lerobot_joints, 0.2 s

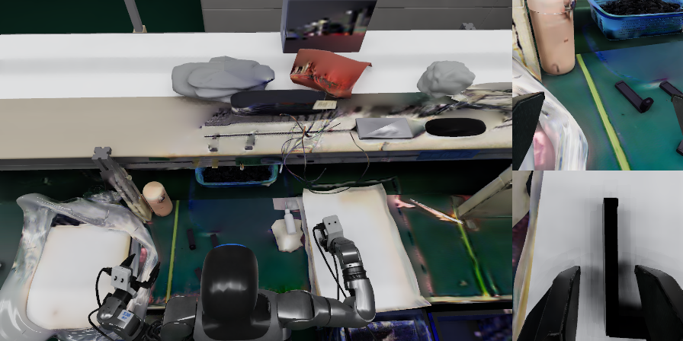R joints -5 -64 -10 -10 56 62 13, 248 -298 44, 49 11 -86, 22 -98 -1, 33. L joints 10 18 77 -39 -15 51 -83, 163 280 149, 90 -34 -27, -34 -94 7, 82. Camera -96 -29 1101, 51 -3 -86, -4 -100 1
{"right_j1.pos": -4.6, "right_j2.pos": -64.1, "right_j3.pos": -10.2, "right_j4.pos": -10.4, "right_j5.pos": 56.2, "right_j6.pos": 62.3, "right_j7.pos": 13.3, "right_grip.pos": 40, "left_j1.pos": 10.0, "left_j2.pos": 17.9, "left_j3.pos": 77.2, "left_j4.pos": -39.4, "left_j5.pos": -15.4, "left_j6.pos": 50.7, "left_j7.pos": -82.7, "left_grip.pos": 100}

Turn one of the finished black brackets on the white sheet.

{"right_j1.pos": -4.2, "right_j2.pos": -64.1, "right_j3.pos": -10.2, "right_j4.pos": -10.6, "right_j5.pos": 55.9, "right_j6.pos": 62.2, "right_j7.pos": 13.3, "right_grip.pos": 40, "left_j1.pos": 10.0, "left_j2.pos": 17.9, "left_j3.pos": 77.2, "left_j4.pos": -39.4, "left_j5.pos": -15.4, "left_j6.pos": 50.7, "left_j7.pos": -82.7, "left_grip.pos": 100}
